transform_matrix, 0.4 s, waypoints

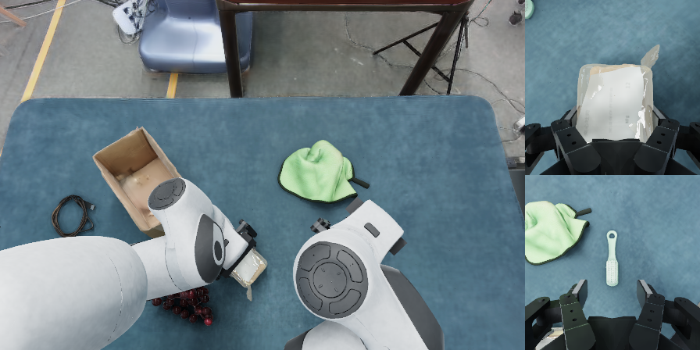R 374 -194 236, 27 -28 -92, -73 -68 0, 56. L 383 17 40, -18 -32 -93, -76 65 -8, 72. Camera 252 -38 876, 39 0 -92, 1 -100 0
right matrix: 0.626 -0.733 0.266 0.374 -0.675 -0.681 -0.285 -0.194 0.390 -0.001 -0.921 0.236; gripper: 0.056
left matrix: -0.627 -0.758 -0.178 0.383 -0.693 0.647 -0.317 0.017 0.355 -0.076 -0.932 0.040; gripper: 0.072

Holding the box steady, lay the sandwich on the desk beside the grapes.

right matrix: 0.627 -0.733 0.265 0.375 -0.676 -0.680 -0.285 -0.194 0.389 0.000 -0.921 0.236
left matrix: -0.626 -0.759 -0.177 0.383 -0.695 0.646 -0.316 0.018 0.354 -0.075 -0.932 0.043
